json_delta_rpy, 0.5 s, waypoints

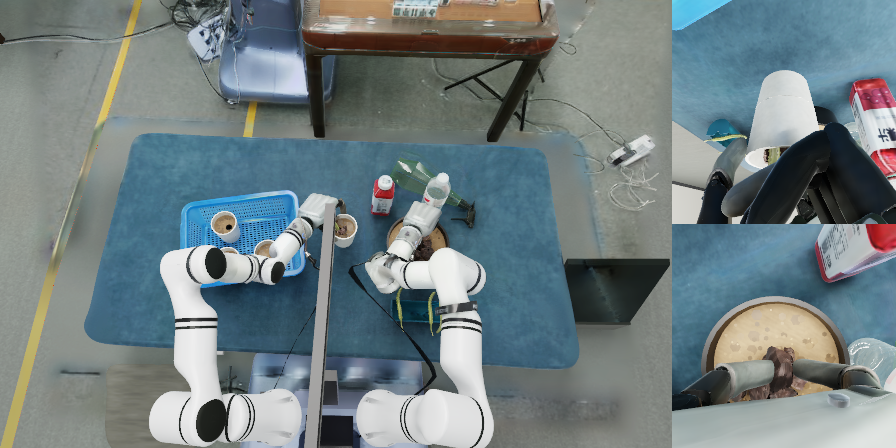R 493 -224 116, 6 12 -99, 92 -39 0, 12, tips -4 102 109, -18 110 144, -21 81 87, -36 80 73, -52 81 66. L 482 -12 157, -16 -59 -79, 96 -27 0, 70, tips 4 79 136, 17 140 148, 23 71 93, 31 80 72, 46 87 62. Camera 16 -29 1314, 38 2 -93, 1 -100 -2

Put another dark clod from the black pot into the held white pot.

{"right": {"position": {"x": -1.1, "y": 0.6, "z": 5.1}, "rotation": {"roll": 0.0, "pitch": 0.0, "yaw": 3.0}, "grip": 0.00, "index": {"index_x": 0.0, "index_y": 0.2, "index_z": 0.1}}, "left": {"position": {"x": 0.0, "y": 0.1, "z": 0.2}, "grip": 0.48, "thumb": {"thumb_x": 0.1, "thumb_y": -0.8, "thumb_z": 0.6}, "index": {"index_x": 0.0, "index_y": -0.3, "index_z": 0.0}}}
